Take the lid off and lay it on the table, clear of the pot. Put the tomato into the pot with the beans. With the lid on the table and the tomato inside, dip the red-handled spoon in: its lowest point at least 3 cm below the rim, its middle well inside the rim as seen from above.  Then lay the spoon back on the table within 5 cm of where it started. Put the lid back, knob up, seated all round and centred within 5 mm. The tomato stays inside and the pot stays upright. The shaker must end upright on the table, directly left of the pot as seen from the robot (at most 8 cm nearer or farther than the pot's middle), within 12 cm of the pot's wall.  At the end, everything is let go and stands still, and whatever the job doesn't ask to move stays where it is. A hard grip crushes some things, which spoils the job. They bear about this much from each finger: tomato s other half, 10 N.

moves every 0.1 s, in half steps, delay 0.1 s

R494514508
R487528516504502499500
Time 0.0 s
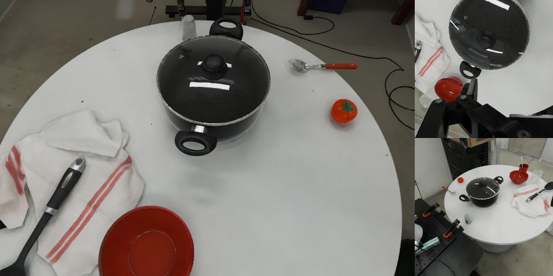C563 R515548361490595472596516521088e506441488

R471562534509504498500
R456590550513506497500
R442616565519510495500
R436632573523512493500
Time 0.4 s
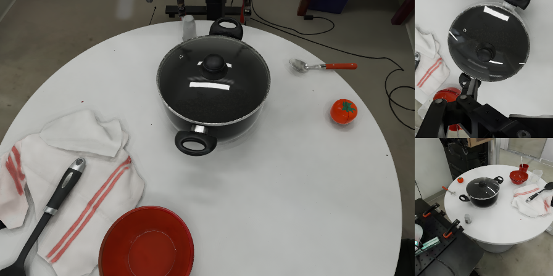C563 R512556366490597477597515519088e505441486

R432638575528514492500
R432642575529514491500
R434642574532514491500
R435644575532514491500
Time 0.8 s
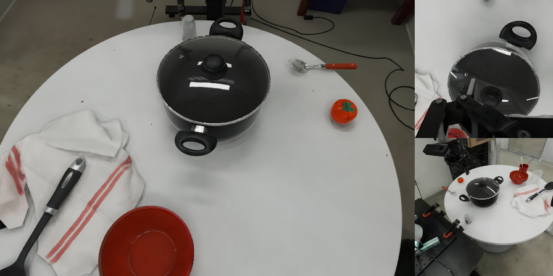C563 R502575378491599493599510513088e504440476

R437644574534516490500
R436646573532516491500
R437644571529514491500
R436642567528512492500
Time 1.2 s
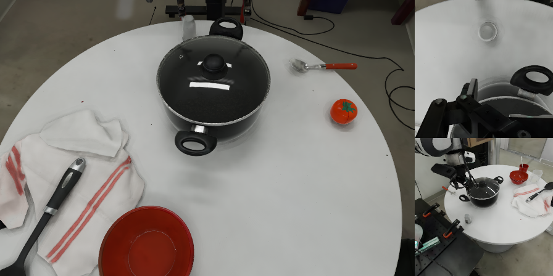C563 R493595390495599510600504506088e501442458

R443626556523510493500
R448610544519508495500
R459584529512504495500
R469562519506502498500
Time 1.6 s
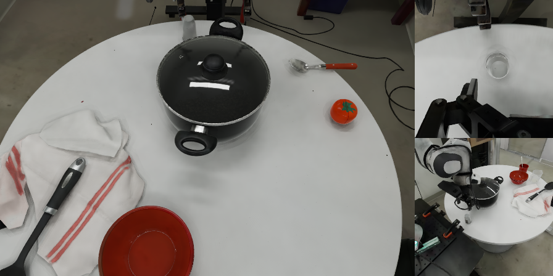C563 R486613400499597523600501500088e496448440

R480536507
R487516500
R490504498
R492498496
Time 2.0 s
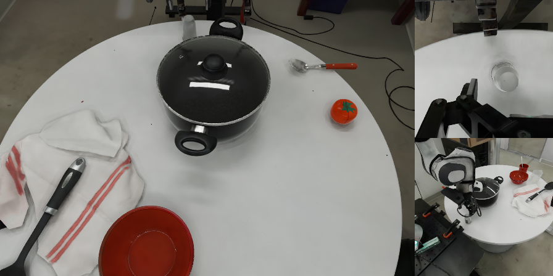C563 R483619402500597525600500498088e493452432

R493498498
R492498499
R493498501
R496498501
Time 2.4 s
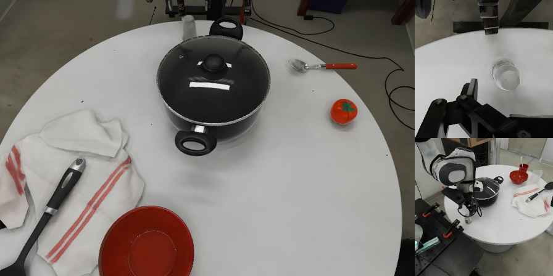C563 R483619402500597525600500499088e493452432

hold
hold
hold
R499514496500500500478
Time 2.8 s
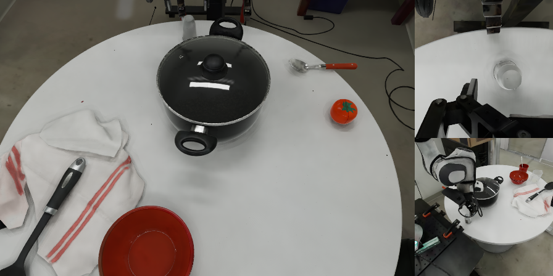C563 R482619401500597524600500499088e493452432

R498528488500500500478
R497556487500500500481
R497580487502500499491
R498584491
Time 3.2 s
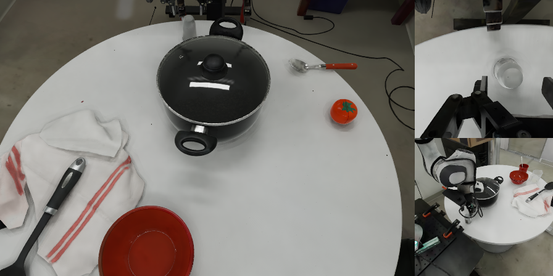C563 R482622401500597523600500499066e493454429

R498582494
R500562503
R502542509
R502524506
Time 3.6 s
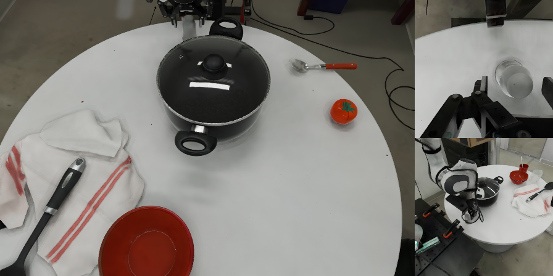C563 R482631401501597524600500500066e491461420

R501512502
R500506500
R500504497
R500504497
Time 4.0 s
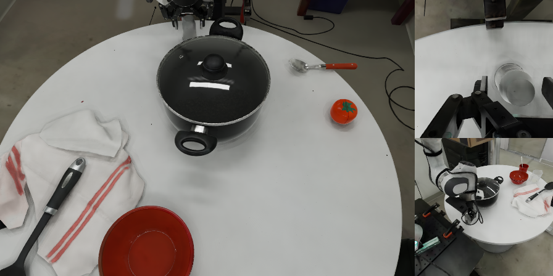C563 R482633402501597524600499500066e490463418

R500504497
R500504500
R500504500
hold
hold
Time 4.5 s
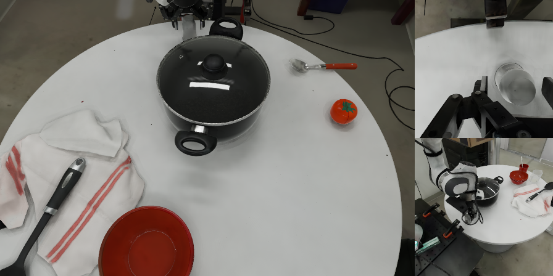C563 R482633401501597524600499500066e490463418

hold
hold
hold
hold
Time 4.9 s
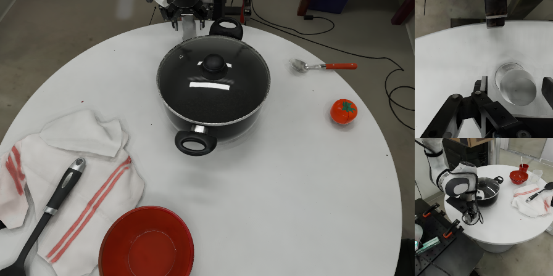C563 R482634401501597524600499500066e490464418

R501498502501500502460
R501498502501500502460
R501498502501500502460
R501498502500500500460
